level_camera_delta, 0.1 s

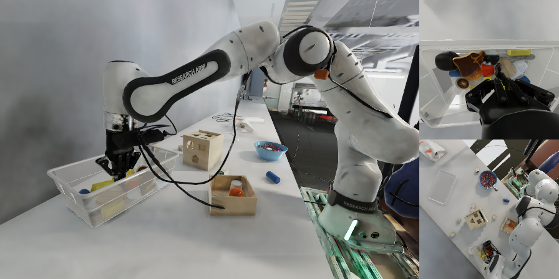R -263 296 493, -10 100 0, -52 -5 -85, 13. Camera 358, 2 29 96, 100 -6 0

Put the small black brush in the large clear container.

R500499499500500500492
